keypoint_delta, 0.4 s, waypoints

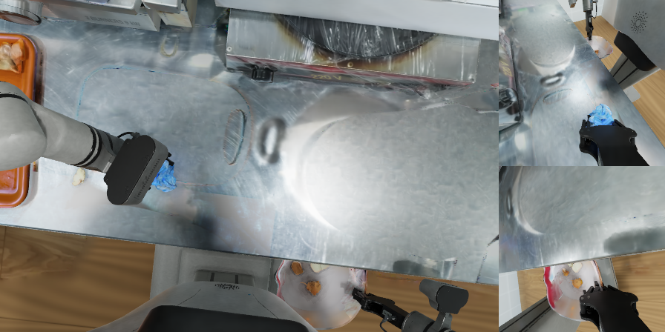R 274 869 -305, -47 87 15, 83 49 -26, 4. L -137 734 -27, 33 92 -20, -53 1 -85, 37. Camera 808, 4 100 -2, 100 -4 0

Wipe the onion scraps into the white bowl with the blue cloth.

R500500500504503498496498501 L447501513524500535483501474
